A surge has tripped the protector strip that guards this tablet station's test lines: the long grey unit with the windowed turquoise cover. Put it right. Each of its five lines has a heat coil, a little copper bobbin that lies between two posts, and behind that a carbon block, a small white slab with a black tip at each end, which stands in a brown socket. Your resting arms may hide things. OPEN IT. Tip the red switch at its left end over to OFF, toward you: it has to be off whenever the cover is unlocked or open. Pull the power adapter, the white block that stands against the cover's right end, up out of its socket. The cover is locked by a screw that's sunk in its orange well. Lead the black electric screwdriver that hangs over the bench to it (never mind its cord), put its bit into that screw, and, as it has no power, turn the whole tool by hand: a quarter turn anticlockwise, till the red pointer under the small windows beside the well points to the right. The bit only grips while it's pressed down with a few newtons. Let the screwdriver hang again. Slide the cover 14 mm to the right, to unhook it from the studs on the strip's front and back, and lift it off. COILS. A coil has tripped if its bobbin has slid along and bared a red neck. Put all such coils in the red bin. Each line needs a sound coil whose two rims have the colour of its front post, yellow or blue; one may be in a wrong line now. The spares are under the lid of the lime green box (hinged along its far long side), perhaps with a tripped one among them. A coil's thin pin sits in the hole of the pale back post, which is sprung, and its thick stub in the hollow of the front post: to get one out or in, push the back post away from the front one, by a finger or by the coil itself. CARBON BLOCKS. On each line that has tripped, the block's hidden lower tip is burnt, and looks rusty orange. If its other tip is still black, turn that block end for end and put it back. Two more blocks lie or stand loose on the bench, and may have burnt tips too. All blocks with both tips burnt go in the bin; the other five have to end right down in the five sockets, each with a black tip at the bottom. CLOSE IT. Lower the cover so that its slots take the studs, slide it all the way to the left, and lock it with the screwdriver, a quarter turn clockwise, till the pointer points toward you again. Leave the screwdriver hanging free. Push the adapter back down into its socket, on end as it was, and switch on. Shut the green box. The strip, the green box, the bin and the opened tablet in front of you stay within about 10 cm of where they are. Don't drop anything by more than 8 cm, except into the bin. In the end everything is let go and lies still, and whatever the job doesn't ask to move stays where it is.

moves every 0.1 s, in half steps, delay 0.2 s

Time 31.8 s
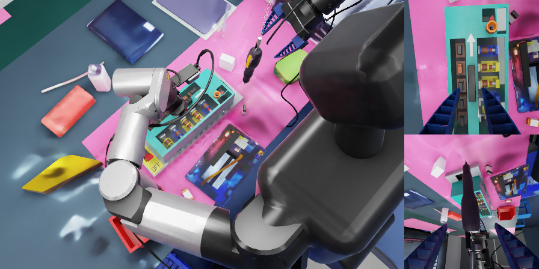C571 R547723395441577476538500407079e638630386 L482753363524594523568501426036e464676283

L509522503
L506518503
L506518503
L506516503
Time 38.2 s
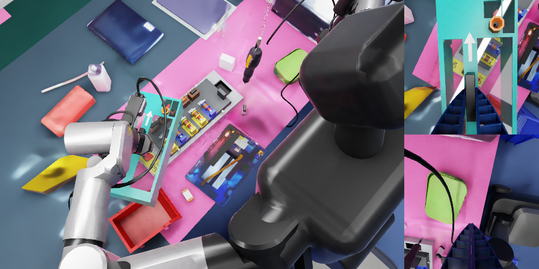C571 R597755398492600499581506442000e640630384 L455739329510595530596498474014e454660245

R578542508523462478500 L416506393499458499490
R563536510525460482500 L416510391497458500490
R553532508525460482500 L415512392497458500490
R531528505525458488500 L418516392500458500490
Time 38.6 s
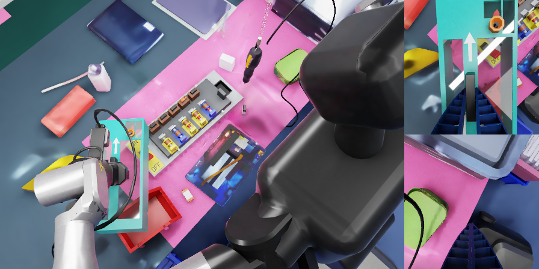C571 R615765403506597522596500472000e640635386 L436739306502595531600496507014e458651228

R517526502525458494500 L418520389499458501490
R504524493524458498500 L418526386496460502490
R493520487523458502500 L418528389497460503490
R478518479524458506500 L419534390499460504490
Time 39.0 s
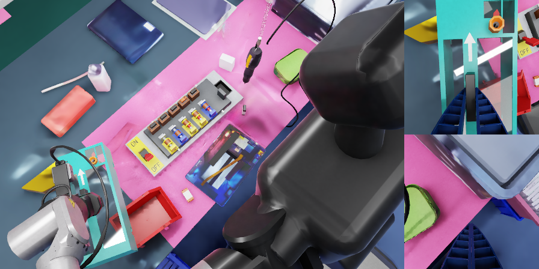C571 R618769407501590544600496505000e641643386 L419742285492595530594497535014e462646220

R470516474524458509500 L422538388499462504490
R459512462523458514500 L431552399499466504490
R452506460524460515500 L439564410500470506490
R452504457524464515500 L469580446500482503490e497568503
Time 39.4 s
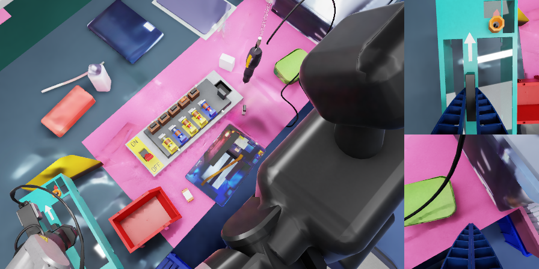C571 R610771405478578558593499537000e643653385 L402748264481595527581500559014e463648218

R449502460524468515500 L489590473497492500490e497578509
R477504475513482507500 L503572497
R500506489 L501548496
R504502498 L497522494
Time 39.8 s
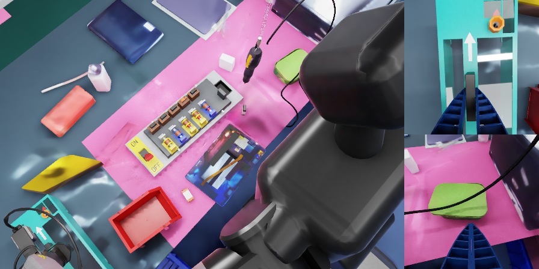C571 R599771398455564562581500559000e645664382 L396763255477594524574501567014e462659219

R503502497 L498508496
R503502497 L500502497
R504502498 L501500496
L501500496
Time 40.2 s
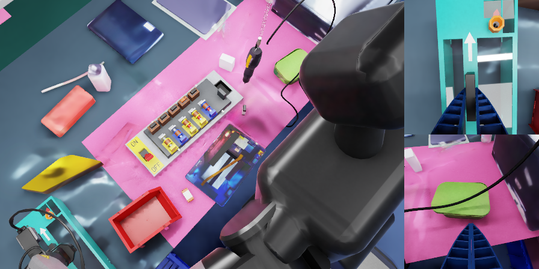C571 R599771398454563562580499560000e645665382 L396767255477594524574501567014e462663220

L500502494
hold
hold
hold
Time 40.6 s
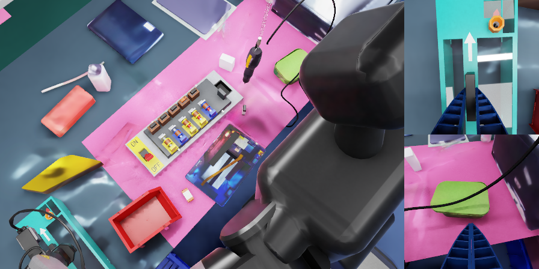C571 R600771398454564562580499560000e645666381 L396767255477594524574501567014e462663220

hold
R490518507499504501500 L500500500500500500523
R479538516499506501500 L500500500500500500523
R467542524500506503500 L507476493500500500518
R465540528501506501500 L514450488
R470524529 L520438505504502504495
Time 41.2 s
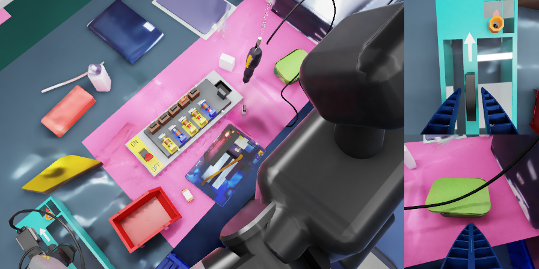C571 R599775399456564563581499558000e644669381 L395767255477594524574501567033e462663220

R473508529 L528442526509504505495
R485500522 L522468521506502503500
R492492512 L519474529506502505500
R495488506 L527470547510504510500
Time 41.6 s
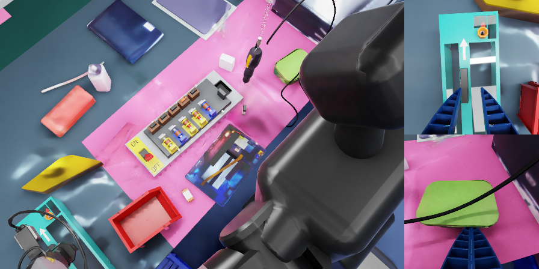C571 R593781404457564564583500556000e640674382 L400756257474593528574501567031e465651215

R495490506 L524478536507506507500
R493488507 L524480533506506505500
R495486509 L527470545510504507500
R495488509 L522476538509504505500
